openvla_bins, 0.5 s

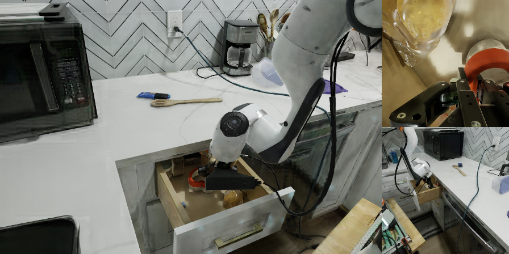R 83 184 892, -6 56 82, -100 0 -7, 12. Camera 465, 4 -85 -53

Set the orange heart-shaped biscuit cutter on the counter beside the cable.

173 102 56 128 128 128 1
